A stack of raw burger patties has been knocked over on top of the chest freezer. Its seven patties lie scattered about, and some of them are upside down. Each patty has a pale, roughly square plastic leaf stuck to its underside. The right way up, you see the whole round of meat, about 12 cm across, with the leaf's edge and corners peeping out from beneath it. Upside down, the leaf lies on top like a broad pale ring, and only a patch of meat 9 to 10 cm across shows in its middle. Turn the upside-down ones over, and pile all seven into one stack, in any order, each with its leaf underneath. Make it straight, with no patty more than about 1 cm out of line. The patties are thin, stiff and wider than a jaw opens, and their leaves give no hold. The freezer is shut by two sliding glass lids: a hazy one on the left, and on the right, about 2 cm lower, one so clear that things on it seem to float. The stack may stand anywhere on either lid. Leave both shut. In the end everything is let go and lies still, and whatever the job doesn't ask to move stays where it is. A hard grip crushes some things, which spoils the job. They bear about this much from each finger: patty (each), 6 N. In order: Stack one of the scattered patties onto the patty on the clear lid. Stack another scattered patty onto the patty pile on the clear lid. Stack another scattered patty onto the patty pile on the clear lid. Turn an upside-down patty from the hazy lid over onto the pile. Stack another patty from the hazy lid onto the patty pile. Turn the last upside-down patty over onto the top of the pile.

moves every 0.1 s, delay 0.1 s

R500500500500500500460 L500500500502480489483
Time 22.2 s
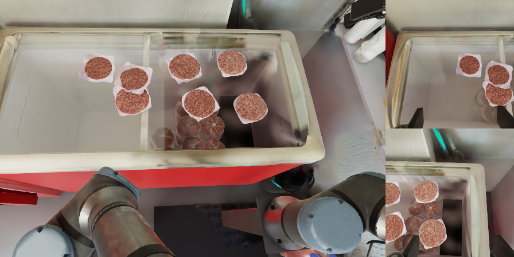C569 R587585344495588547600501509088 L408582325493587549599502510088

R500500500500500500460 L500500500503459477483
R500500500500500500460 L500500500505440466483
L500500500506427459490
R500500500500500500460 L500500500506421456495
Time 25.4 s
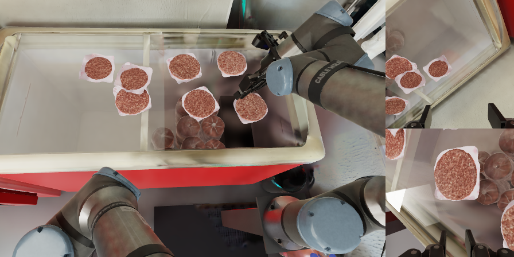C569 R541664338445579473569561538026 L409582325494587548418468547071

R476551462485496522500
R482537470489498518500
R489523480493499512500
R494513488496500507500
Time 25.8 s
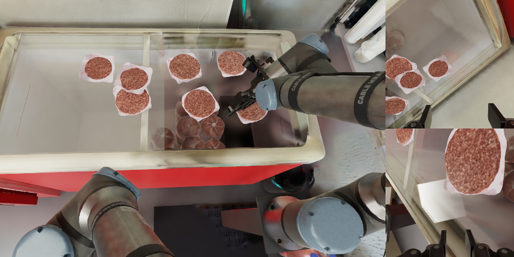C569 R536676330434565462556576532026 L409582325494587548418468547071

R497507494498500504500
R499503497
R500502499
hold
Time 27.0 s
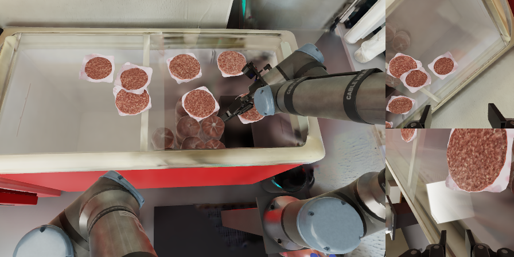C569 R535678328431561461553579531026 L413588334502590543423474558071

L577575581481529495500
L566562564485523497500
L583573563483525498500
L602585559482527500500
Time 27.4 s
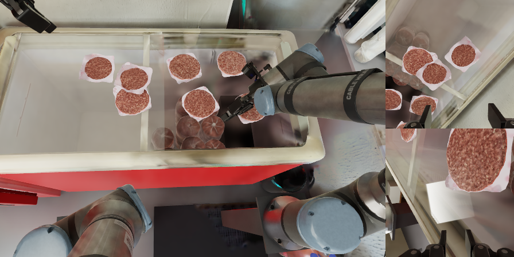C569 R535678328431561461553579531026 L429603352513595528436487576071

L585570545486522501500
L606585542484525502500
L580564528488518502500
L601580523486522504500
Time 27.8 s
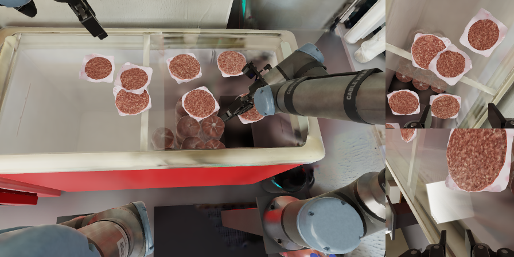C569 R535678328431561461553579531026 L452622363517598512453497588071

L578562515490517503500
L599579509488521505500
L615593499487523507500
L595577496489519506500
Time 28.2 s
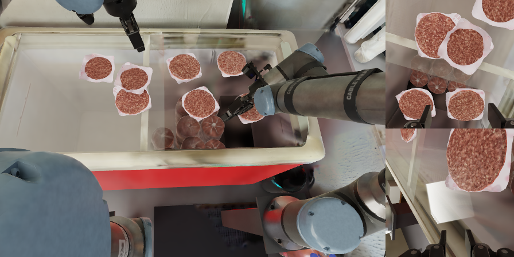C569 R535678328431561461553579531026 L473639367515599500468505594071

L604586487489521507500
L603588478490521508500
L581569480492516506500
L578569475493516506500
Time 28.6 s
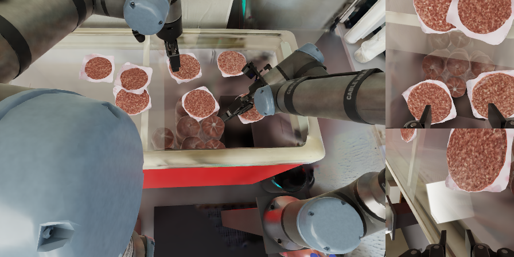C569 R535678328431561461553579531026 L500662363507599488485513598071

L567560474494514506500
L554549477495511505500
L537535483497508504500
L523521489498505502500
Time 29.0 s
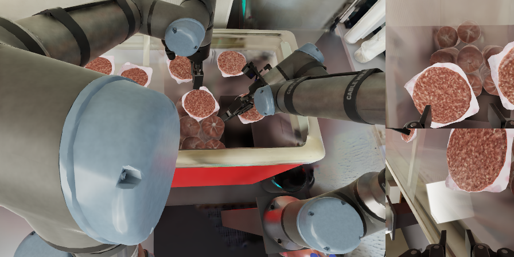C569 R535678328431561461553579531026 L513673358502599484493517598071

L512511494
L506506497
L503503499
L502502500
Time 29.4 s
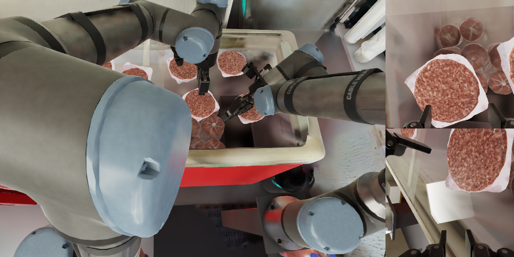C569 R535678328431561461553579531026 L516676356501598483495517598071

hold
hold
hold
hold
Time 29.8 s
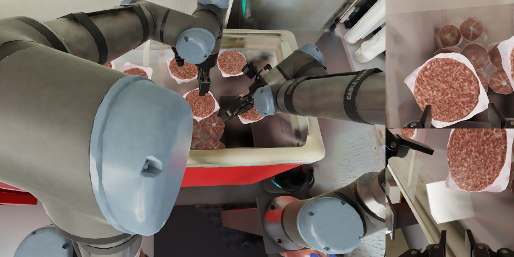C569 R535678328431561461553579531026 L516676356501598483496517598071

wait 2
L499511500
L498533499
L498545498
L498540498
L498529498
L498517499
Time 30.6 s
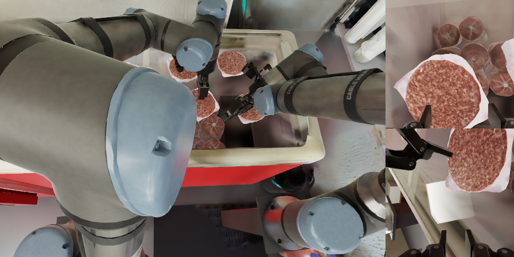C569 R535678328431561461553579531026 L516685356501599483496517598071

L499509499
L499505499
L499502499
hold
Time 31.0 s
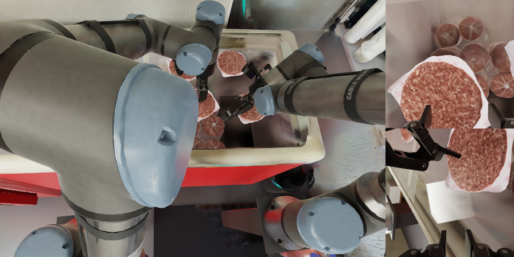C569 R535678328431561461553579531026 L516687356501599483496517598071

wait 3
L500500501
L500501501
hold
L500502500
L501502500
L501502500
L501503500
L500503500
L500503500
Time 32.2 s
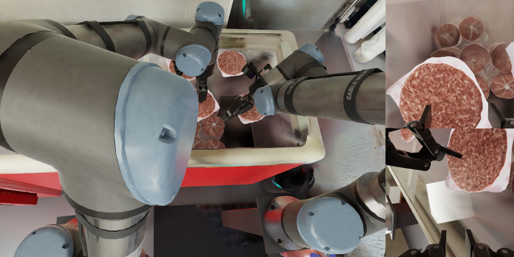C569 R535678328431561461553579531026 L516688356501598483496517598071

L500502500
L500502500
L500502500
L500502500
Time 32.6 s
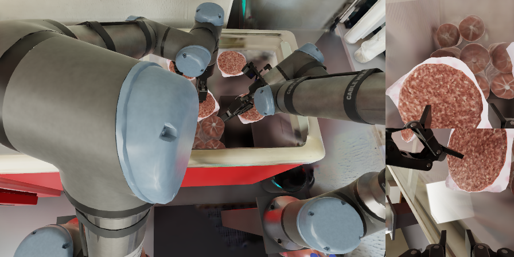C569 R535678328431561461553579531026 L516689356501598483496517598071

L500502500
L500502500
L500502500
L500502500
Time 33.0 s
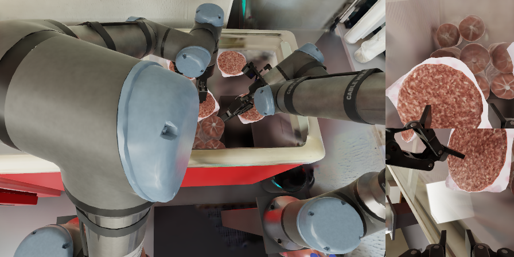C569 R535678328431561461553579531026 L516689356501598483496517598070

L500502500
L500502500
hold
L500502500
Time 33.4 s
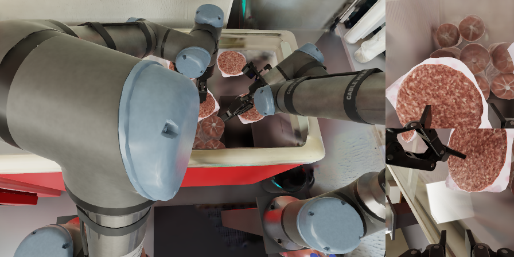C569 R535678328431561461553579531026 L516690356501598483496517598070

hold
L500502500
hold
L500502500
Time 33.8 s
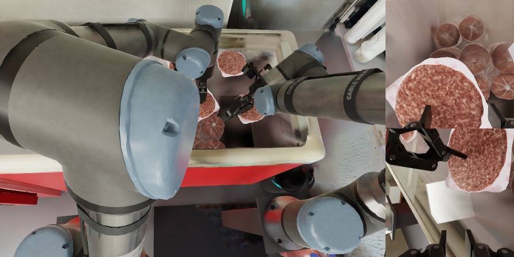C569 R535678328431561461553579531026 L516691356501598483496517598071

hold
L500502500
L500500500
hold
L500499500
L500498499
L500497499
L500496499
L500495499
L500494500
L500494501
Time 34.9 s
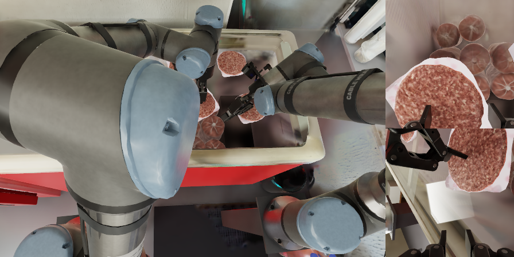C569 R535678328431561461553579531026 L515691356501598482496518598071

L501494501
L501494502
L501497501
L501500501
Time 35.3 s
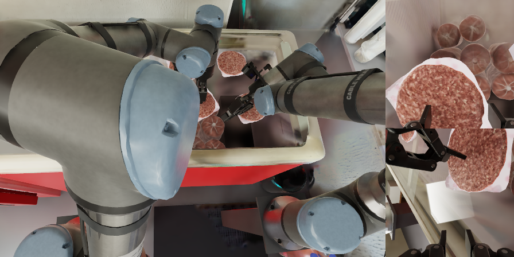C569 R535678328431561461553579531026 L516690356501598482496518598071

L501503500
L501503500
L500503500
L500503499
L500502499
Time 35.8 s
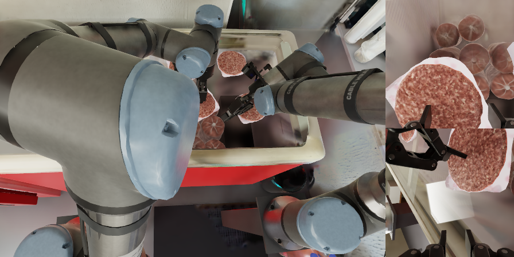C569 R535678328431561461553579531026 L516690356501599483496517598071

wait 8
L500499500
L500498500
L500498498
L500498495
L500499494
L501499493
L501499493
L501499494
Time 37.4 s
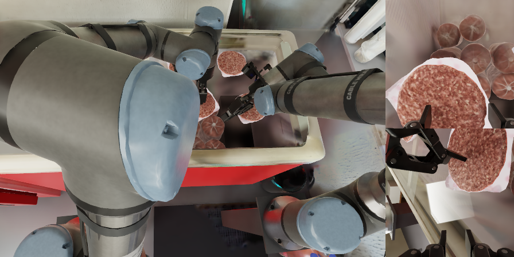C569 R535678328431561461553579531026 L516691355501598483496517598071

L500499493
L500499493
L500499492
L500499492
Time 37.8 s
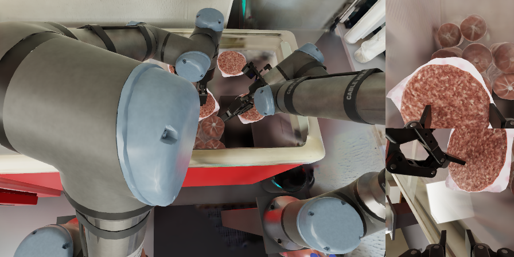C569 R535678328431561461553579531026 L516691353501599483496517598071

L501499491
L501499489
L501499488
L501499486
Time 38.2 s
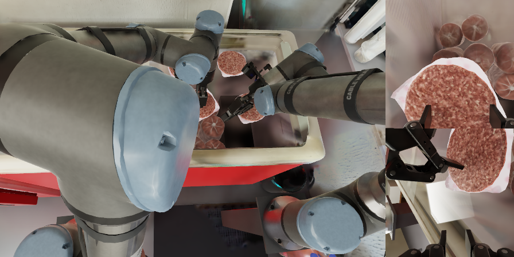C569 R535678328431561461553579531026 L516691351501599483496517598071

L501499484
L501499483
L501498482
L501498481
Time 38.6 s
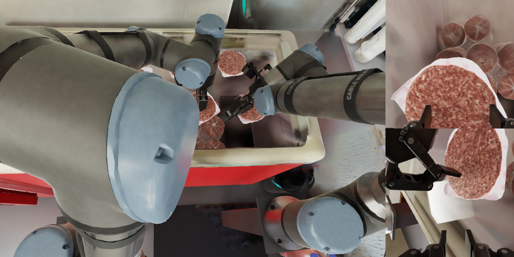C569 R535678328431561461553579531026 L516691348501599483496517598071

L501498481
L501498481
L501498481
L501498480
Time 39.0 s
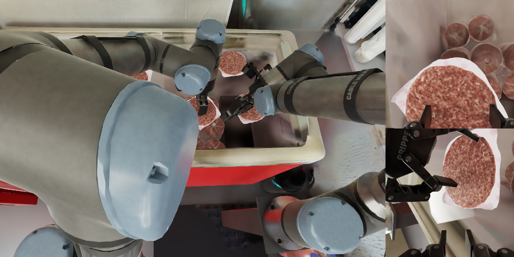C569 R535678328431561461553579531026 L516691343501598483496517598071

L502498480
L502498480
L502498480
L502498480
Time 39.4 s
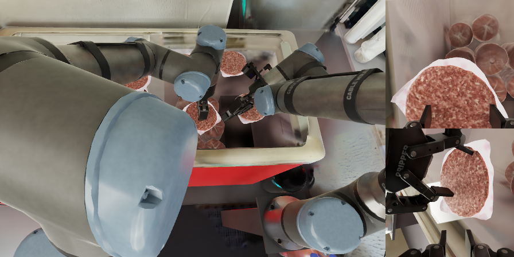C569 R535678328431561461553579531026 L516691338501598482496518598071

L501498481
L501498481
L501498486
L501498487
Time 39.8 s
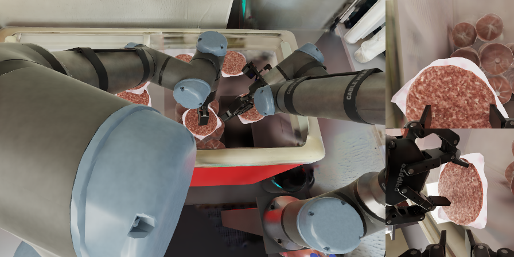C569 R535678328431561461553579531026 L517691334501598482496518598071

L501498488
L501498489
L501498489
L501498489
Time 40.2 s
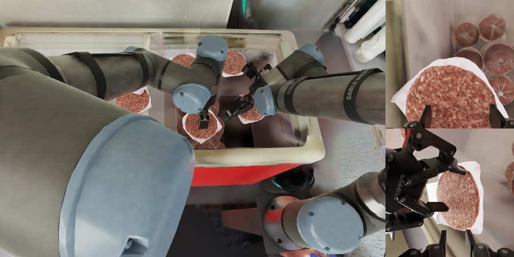C569 R535678328431561461553579531026 L517691331501598482496518598071

L501498489
L501498490
L501498493
L501498494
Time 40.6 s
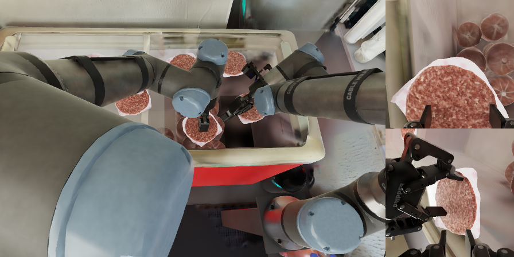C569 R535678328431561461553579531026 L517691328501598482496518598071

L501498494
L501498494
L501498494
L501498494
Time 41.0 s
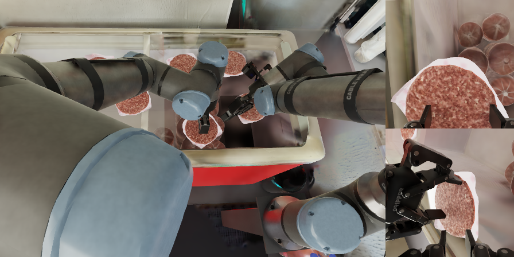C569 R535678328431561461553579531026 L517691326501598482496518598071

L501498495
L501498496
L501498496
L501498497
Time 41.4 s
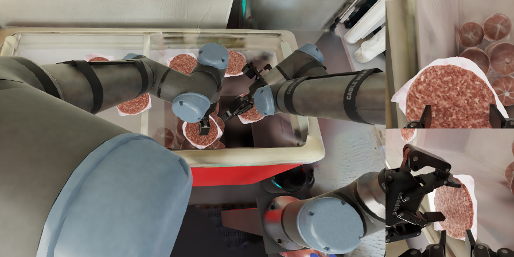C569 R535678328431561461553579531026 L517691325501598482496518598071

L500498496
L500498496
L500498496
L501498496
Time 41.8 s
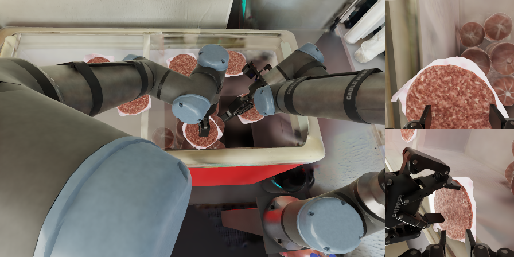C569 R535678328431561461553579531026 L517691324501598482496518598071

L501498497
L501498497
L501498497
L501498497
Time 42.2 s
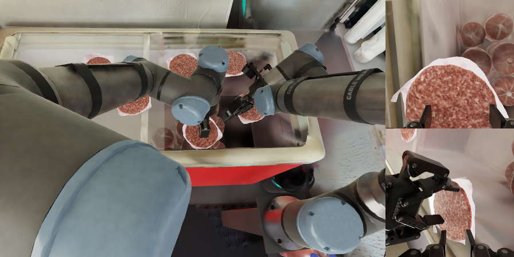C569 R535678328431561461553579531026 L517691323501598482496518598071

L501498498
L500498499
L500498500
L500498500
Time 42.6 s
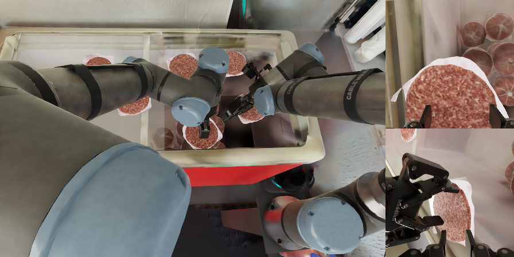C569 R535678328431561461553579531026 L517691323501598482496518598071

L500498500
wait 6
R496508498
R489523494
R485531491
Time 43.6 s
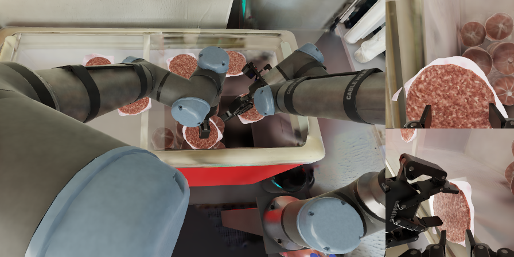C569 R534679328431562461553579531026 L517690323501598483496517598071

R487527492
R491519494
R495511496
R497506498
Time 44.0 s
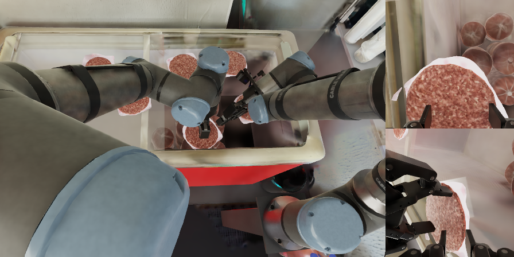C569 R532685326431562461553579531026 L517690323501598483496517598071

R499503499
hold
hold
hold
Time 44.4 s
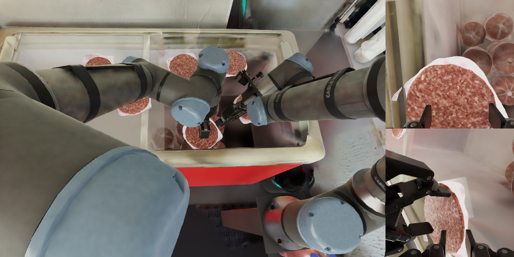C569 R532685326431561461553579531026 L517690323501598483496517598071

R500501500
hold
R500501500
R500502500
hold
R500502500
R500502500
R500502500
R500502500
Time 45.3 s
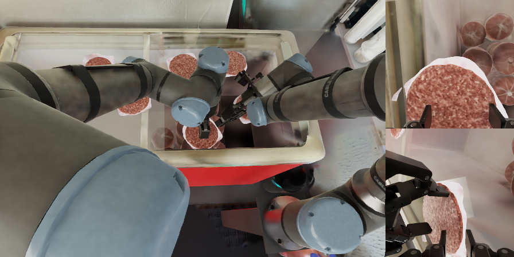C569 R531686326431561461553579531026 L517690323501598483496517598071

R500502500
R500502500
R500502500
R500502500
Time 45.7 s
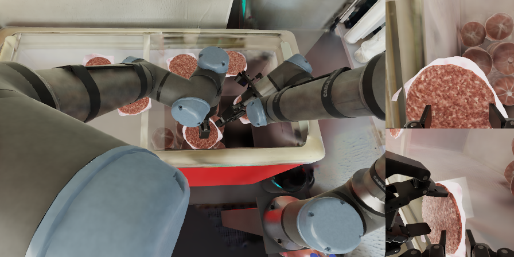C569 R532687326431561461553579531026 L517690323501598483496517598071

R500502500
R500502500
R500500500
hold
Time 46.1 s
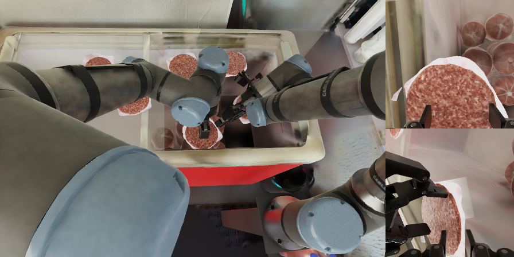C569 R531687326431561461553579531026 L517690323501598483496517598071

R500499500
R501498500
R501497500
R501496500
R500496501
R500497501
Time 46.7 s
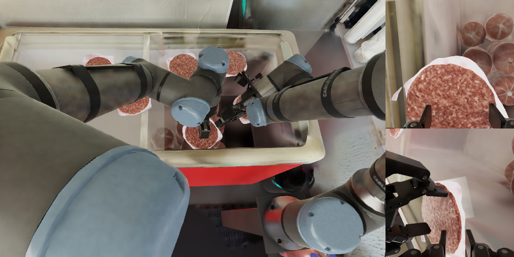C569 R531687326431561461553579530026 L517690323501598483496517598071

R500498501
R499498501
R497498499
R497497499
R497498499
R498499498
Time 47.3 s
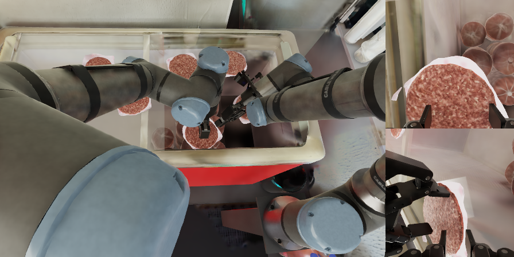C569 R531686326431562461553579531026 L517690323501598483496517598071

hold
hold
hold
hold
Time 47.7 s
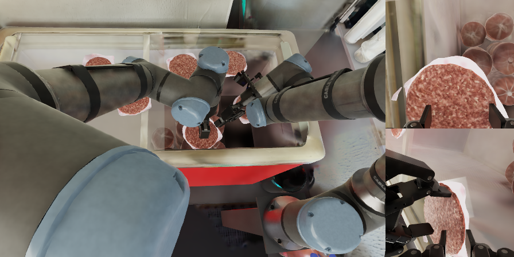C569 R531686326431562461553579531026 L517690323501598483496517598071

hold
L500499501
R499501500 L501499502
L501499502
L500499501
L500500499
L500501498
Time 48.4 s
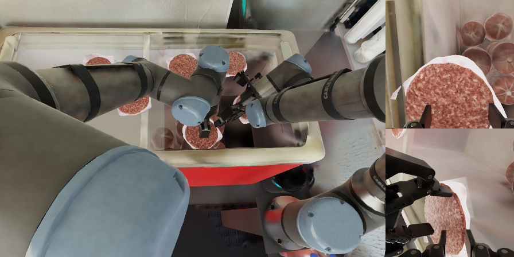C569 R530686326431561461553579531026 L517690323501599483496517598071

L500502497
L500502496
L500502497
L500501497
L500501498
hold
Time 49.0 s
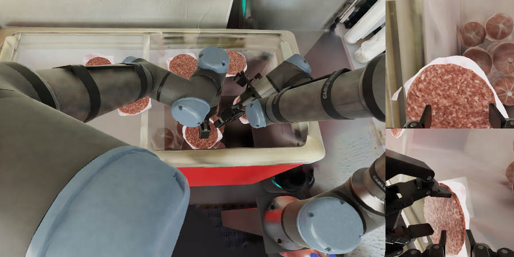C569 R530686326431561461553579531026 L517690323501598483496517598071

L501500498
L501500498
hold
hold
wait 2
